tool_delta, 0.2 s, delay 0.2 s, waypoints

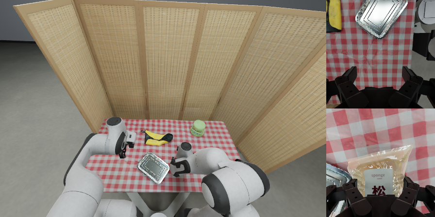R 171 1056 386, -1 100 1, 98 1 -21, 74. L -225 811 387, 0 100 2, -2 2 -100, 85. Camera 1127, 3 71 70, 100 -4 0

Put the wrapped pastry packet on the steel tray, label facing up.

R495501496499498502501
